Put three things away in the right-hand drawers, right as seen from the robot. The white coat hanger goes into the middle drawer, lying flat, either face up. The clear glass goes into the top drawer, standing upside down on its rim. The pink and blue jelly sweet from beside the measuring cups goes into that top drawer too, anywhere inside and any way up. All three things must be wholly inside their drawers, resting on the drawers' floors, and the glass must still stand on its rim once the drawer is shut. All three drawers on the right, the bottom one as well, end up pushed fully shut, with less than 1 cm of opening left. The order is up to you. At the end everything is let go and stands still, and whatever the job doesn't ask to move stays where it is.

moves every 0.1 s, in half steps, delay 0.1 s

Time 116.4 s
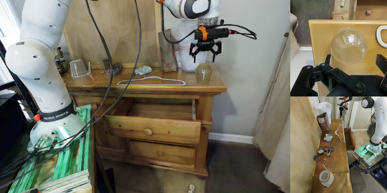C527 R572559439502599511403499525088e460462397

hold
R504512499
R505524496
R508532497
R510536499
R511538503
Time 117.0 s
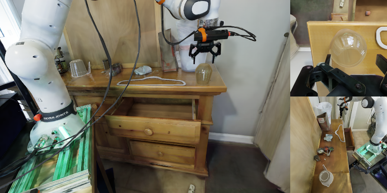C527 R571561439501599511403498525088e460462397

R514538504
R515538506
R517538507
R517530507
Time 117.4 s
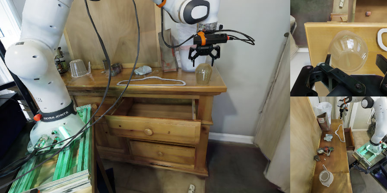C527 R571565439501599511403498526088e461462397

R518522504
R516516505
R516512503
R516512503
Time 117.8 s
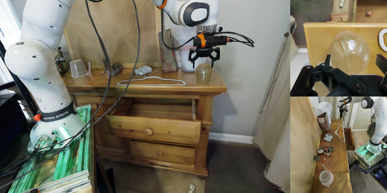C527 R571567439501599511403499526088e461463397

R516512503
R514512504
R512508504
R510504505
R509498503
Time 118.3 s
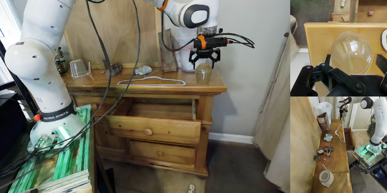C527 R572568439502599511403499526088e462464397

R508496504
R503496503
hold
hold
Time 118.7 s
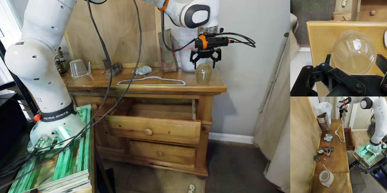C527 R574568439503599511403500525088e462465398

R496500499
R496500499
R496500499
R496500499
R496500499
R496500501
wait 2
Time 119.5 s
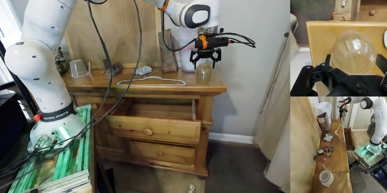C527 R573568439503599511403500525088e462465398

hold
hold
R500498500500500500460
R500498500500500500460
R500498500500500500460
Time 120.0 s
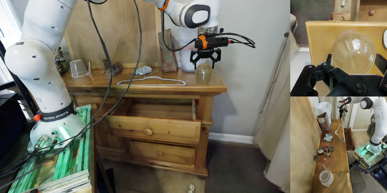C527 R573568439502599512403499525083e462465398

R500500500500500500460
R500500500502500499460
R500500500502500499460
hold
